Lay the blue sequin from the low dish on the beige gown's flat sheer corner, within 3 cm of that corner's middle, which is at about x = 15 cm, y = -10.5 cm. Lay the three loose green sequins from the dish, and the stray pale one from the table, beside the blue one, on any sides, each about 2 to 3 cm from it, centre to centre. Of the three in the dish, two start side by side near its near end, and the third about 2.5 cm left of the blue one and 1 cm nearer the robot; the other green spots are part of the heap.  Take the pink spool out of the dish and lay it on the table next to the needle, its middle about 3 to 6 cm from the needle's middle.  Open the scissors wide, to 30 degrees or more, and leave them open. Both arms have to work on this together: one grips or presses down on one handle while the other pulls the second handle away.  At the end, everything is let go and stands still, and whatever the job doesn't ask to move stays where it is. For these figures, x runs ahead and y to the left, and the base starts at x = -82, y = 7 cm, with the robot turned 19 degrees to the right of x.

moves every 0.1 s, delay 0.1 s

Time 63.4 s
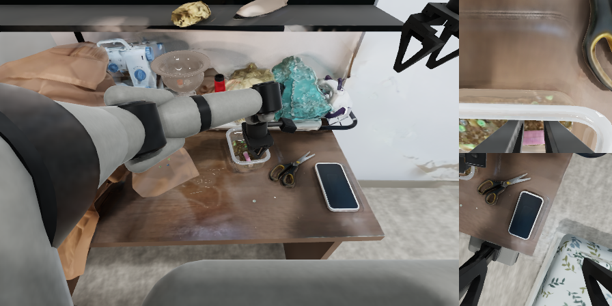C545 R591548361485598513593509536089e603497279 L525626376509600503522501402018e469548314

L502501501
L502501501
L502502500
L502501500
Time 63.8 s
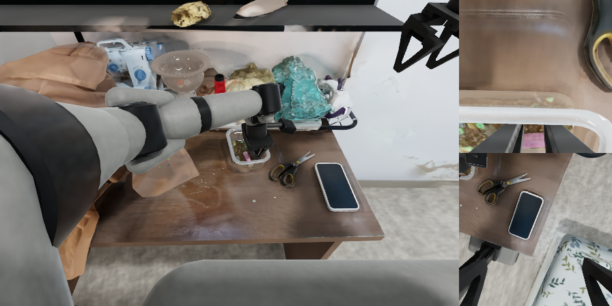C545 R591548361485598513593509536089e603497279 L525627376509600503522501402018e469549314

L502502500
L502501501
L502502500
L500500500500500500500
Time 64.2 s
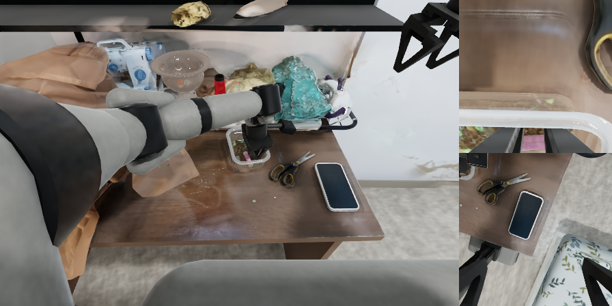C545 R591548361485598513593509536089e603497279 L525628376509600503522501402018e470549314

hold
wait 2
L501500500500500500490
L500500500500500500490
L501500499500500500495
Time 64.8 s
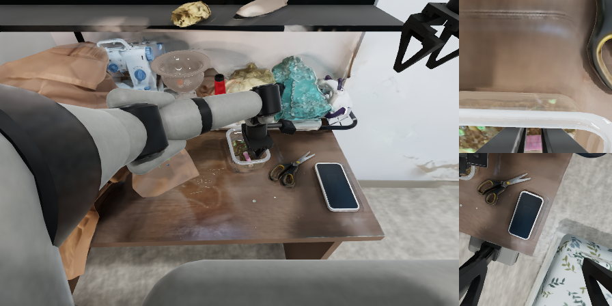C545 R591548361485598513593509536089e603497279 L525628376509600503522501403009e470549314

hold
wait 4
L501493499
L500487499
L500475501
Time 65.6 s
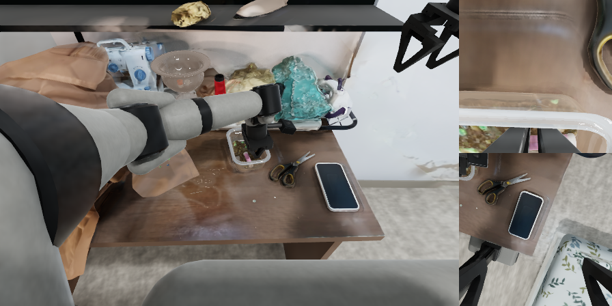C545 R591548361485598513593509536089e603497279 L525627376509599504522501403006e470549314

L499466501
L498465502
L498468501
L498481500
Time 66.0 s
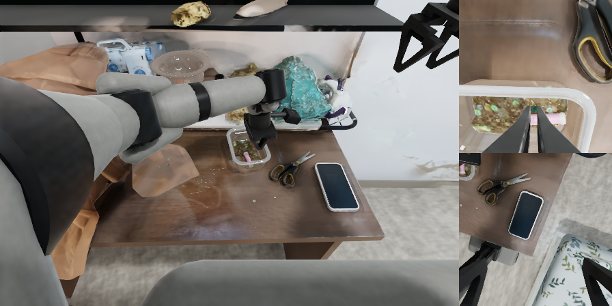C545 R591548361485598513593509536089e603497279 L526617376510599504522502402006e468544314

L498490500
L499496499
L499497499
L499497499
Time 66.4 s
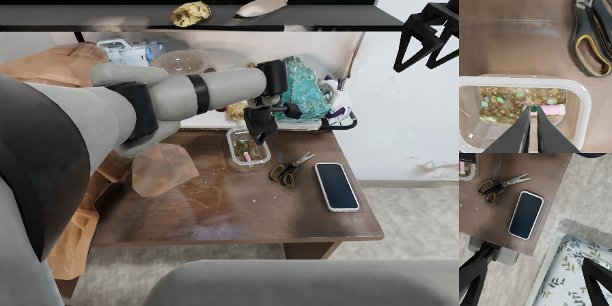C545 R591548361485598513593509536089e603497279 L525614377509599505522502402006e468541315

L499497499
L499497499
L500498500
hold
hold
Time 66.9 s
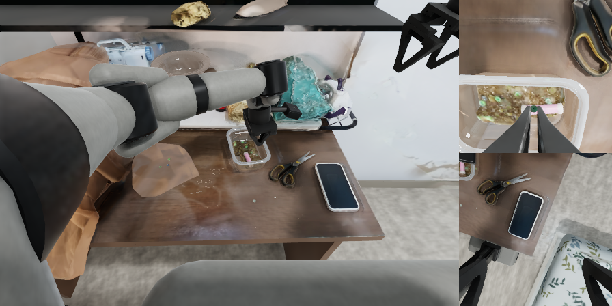C545 R591548361485598513593509536089e603497279 L525614376509599504522502402006e466541314

hold
L485499497
L470499494
L458500495
L469502498
L474501497
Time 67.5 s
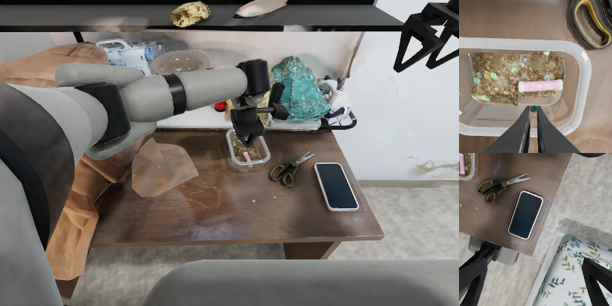C545 R591548361485598513593509536089e603497279 L512614374509600503525501403006e457540312

L473500494
L467501493
L470502498
L473503496
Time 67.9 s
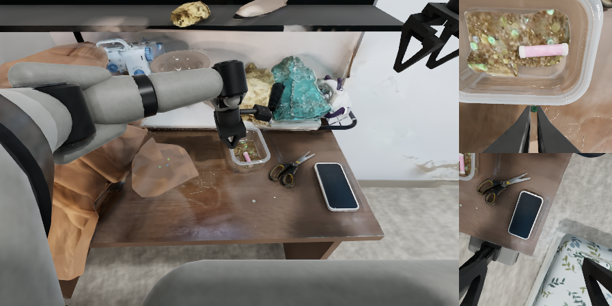C545 R591548361485598513593509536089e603497279 L503613372509600503524501403006e449538308

L473503493500502501500
L466504492
L472504496
L474503496500500502500
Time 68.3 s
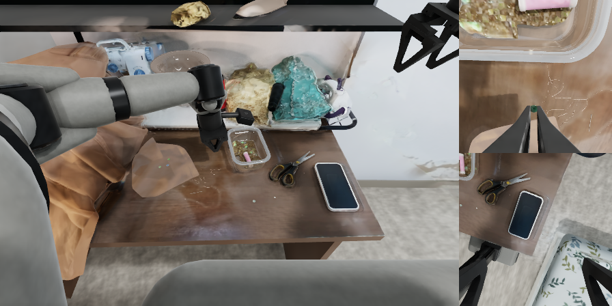C545 R591548361485598513593509536089e603497279 L489614370507600503524502403006e441536303

L474504493
L467505492499502502500
L472503496
L474504495499501502500
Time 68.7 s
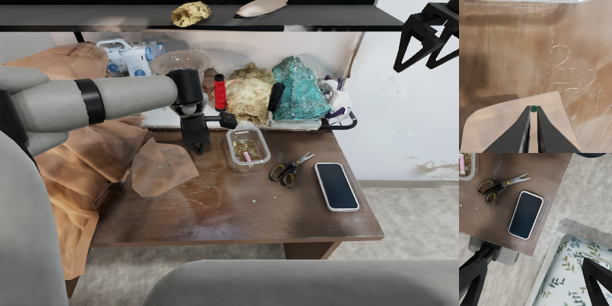C545 R591548361485598513593509536089e603497279 L480616367505600502523501403006e435534299

L471503495
L465504492500502502500
L471503495
L476506495500501502500
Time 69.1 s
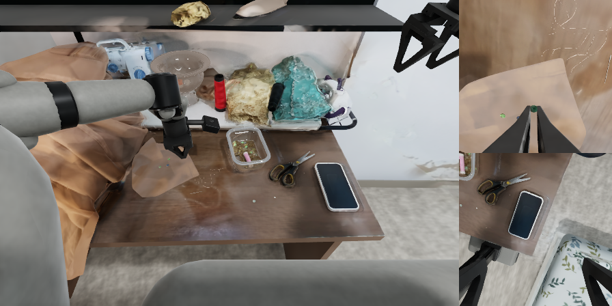C545 R591548361485598513593509536089e603497279 L469617365503600501523500403006e431532295

L477508495500502502500
L474509494
L476509495
L488512497
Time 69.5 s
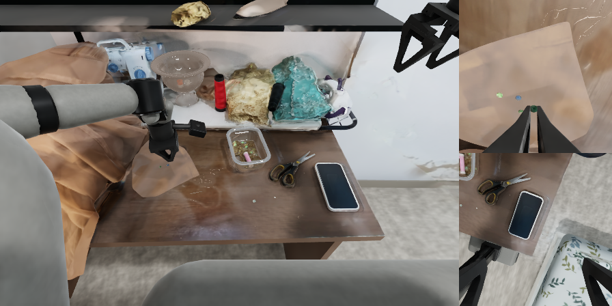C545 R591548361485598513593509536089e603497279 L460619363501600501522501402006e428531291

L495515499
L497516500
L498513501
L500510502
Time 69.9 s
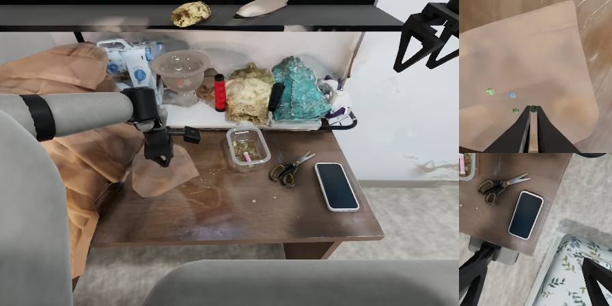C545 R591548361485598513593509536089e603497279 L458624362501600500522500402006e427533291

L499509502
L499510502
L499507502
L499506502
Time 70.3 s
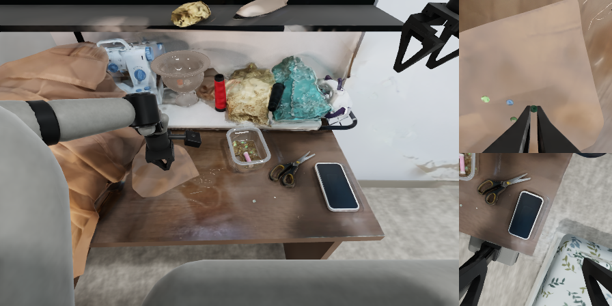C545 R591548361485598513593509536089e603497279 L458626362501600500522500402006e427534291

L499506502
L499505502
L499503502
L499501503
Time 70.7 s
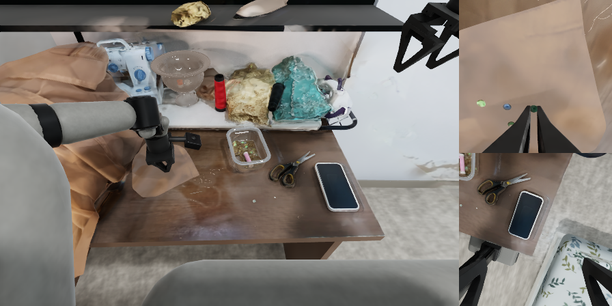C545 R591548361485598513593509536089e603497279 L458628362501600500522499402006e427535291

L499501503
L499501502501501501512
L499501503501501501512
L500501501501500501508
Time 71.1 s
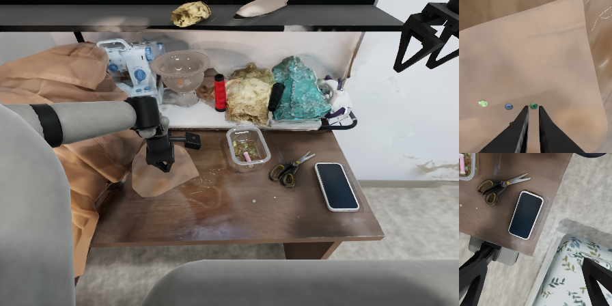C545 R591548361485598513593509536089e603497279 L457628362500600500522500402013e428535291

hold
hold
hold
hold
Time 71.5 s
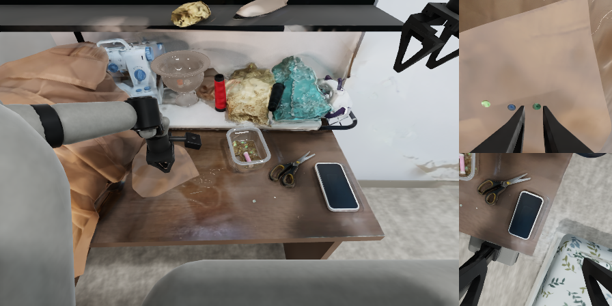C545 R591548361485598513593509536089e603497279 L457628363500600501521501402017e427534291

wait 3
L503481498
L506462496
L520464491
L525476488
L532490480
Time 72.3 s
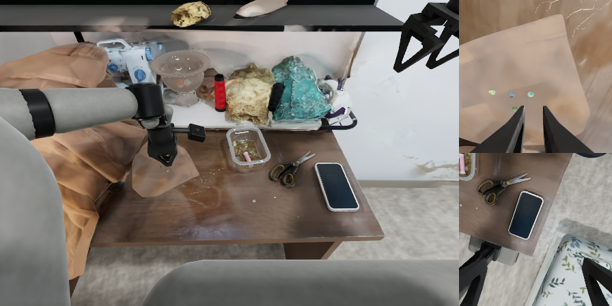C545 R591548361485598513593509536089e603497279 L462618361499600503522503402017e427530290

L524497483
L524494488
L527493485
L535494479
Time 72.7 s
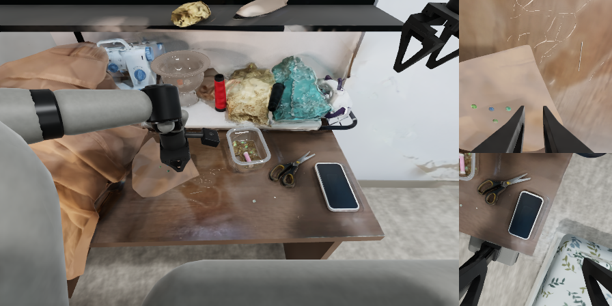C545 R591548361485598513593509536089e603497279 L472617353498600502523502403017e428531292

L527495485
L524495486
L527495483
L534495478
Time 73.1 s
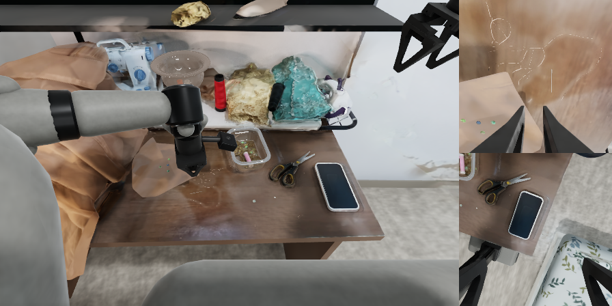C545 R591548361485598513593509536089e603497279 L481615349498600503522503403017e430532294

L528496484498501498500
L527496488
L530495489
L538496484
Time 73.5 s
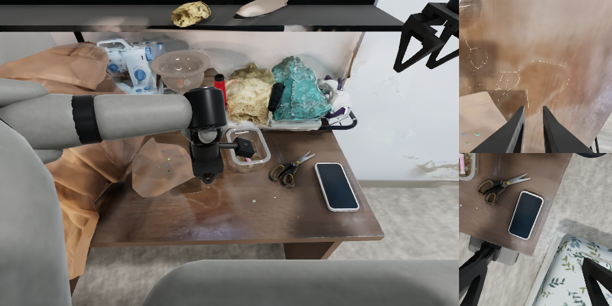C545 R591548361485598513593509536089e603497279 L491615343498600501523502403017e434536297

L530496487499502498500
L528497495e516505512
L531498498e523507515
L537499499
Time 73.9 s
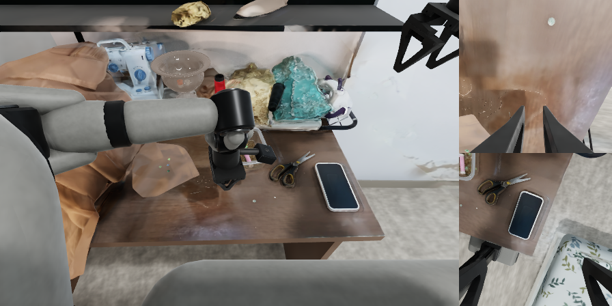C545 R591548361485598513593509536089e603497279 L503615339499600501522501402017e440541302

L537501499500501499500
L531507499
L525507499
L518505498
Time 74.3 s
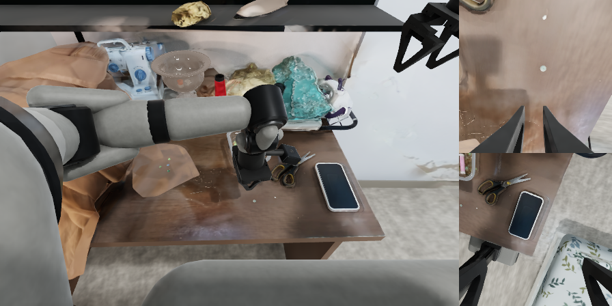C545 R591548361485598513593509536089e603497279 L518616340500600502521502402017e451546308

L509508498
L503512498
L500512499
L500510499e501494501
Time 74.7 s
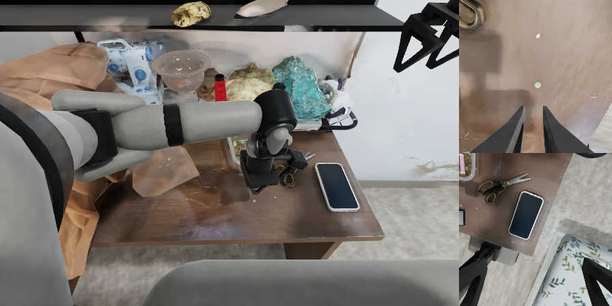C545 R591548361485598513593509536089e603497279 L519620338499600500521500402017e454547310

L502507501e502490501
L501505501
L503503504
L502505502
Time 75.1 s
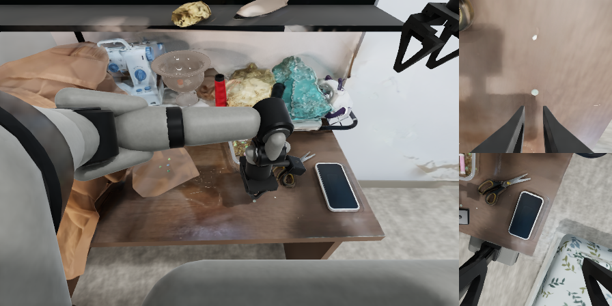C545 R591548361485598513593509536089e603497279 L520623338499600500521500402017e455547310

L501504501e501492501
Le501491501
L500497502
L502496504
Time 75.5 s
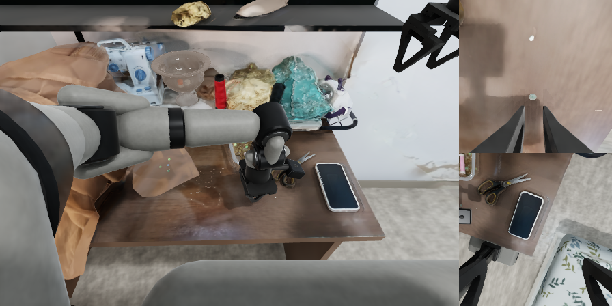C545 R591548361485598513593509536089e603497279 L519626338499600500521500402017e456546310

L503496503
L503497502
L502497502
L500498501
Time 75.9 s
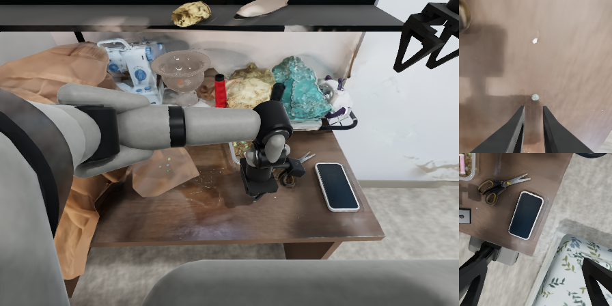C545 R591548361485598513593509536089e603497279 L520625338499600500521501402017e456546310

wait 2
L500502499
L500505499
L499506499e502492501
L499507499e503489501
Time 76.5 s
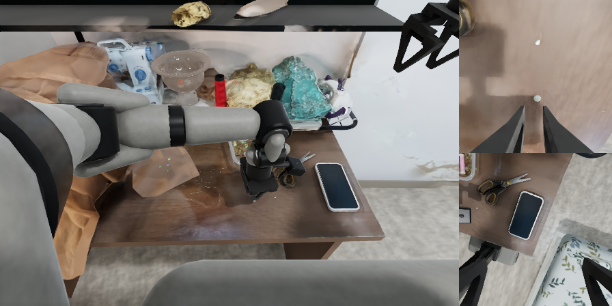C545 R591548361485598513593509536089e603497279 L520626339500600501521501402017e456545310

L499506498
L500503501
L500503499
L499505499e503491501
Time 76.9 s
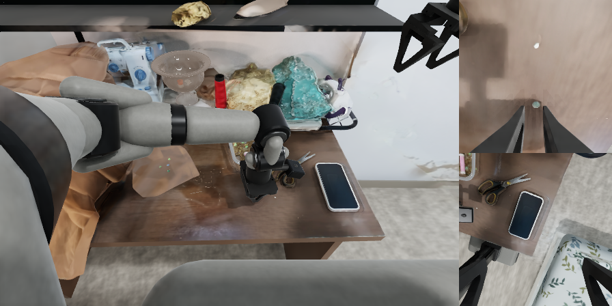C545 R591548361485598513593509536089e603497279 L520628339500600501521500402017e457543310

L499505499e504489501
L499502500
L500500501
L500502499
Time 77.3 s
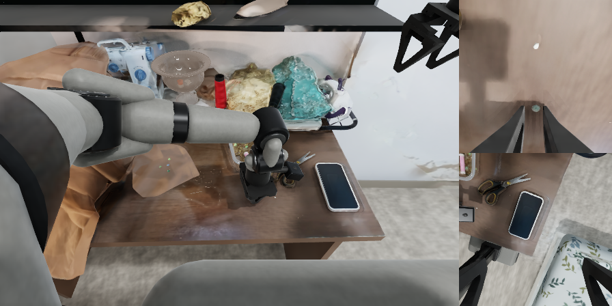C545 R591548361485598513593509536089e603497279 L520629338500600500521500402017e458541311

L499502499
L499503499e503491501
L499503499e504490501
L499501500
L499502499
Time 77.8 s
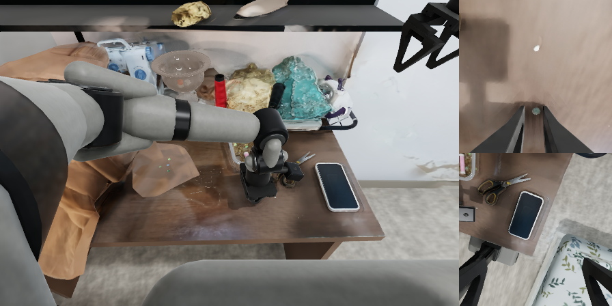C545 R591548361485598513593509536089e603497279 L520630339500600501521501402017e459539311

L499503498
L499504498
L499504498
L500500500
L500500500
hold
L499501499
